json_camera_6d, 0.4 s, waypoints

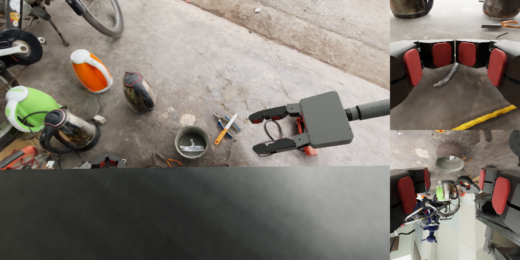R 239 15 735, -85 22 48, 0 91 -42, 106. L -357 148 925, 62 -44 65, 72 65 -25, 1. Base. Camera 927, 0 -41 -91
{"right": {"position": [0.239, 0.015, 0.735], "rotation": [0.525, 0.355, 0.774, -0.001, 0.909, -0.417], "gripper": 0.106}, "left": {"position": [-0.357, 0.148, 0.925], "rotation": [0.310, -0.620, -0.721, 0.720, 0.648, -0.248], "gripper": 0.001}, "base": [0.000, 0.000, 0.000]}

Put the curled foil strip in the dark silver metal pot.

{"right": {"position": [0.239, 0.015, 0.735], "rotation": [0.525, 0.355, 0.774, -0.001, 0.909, -0.417], "gripper": 0.106}, "left": {"position": [-0.356, 0.150, 0.928], "rotation": [0.310, -0.619, -0.721, 0.719, 0.649, -0.248], "gripper": 0.000}, "base": [0.000, 0.000, 0.000]}
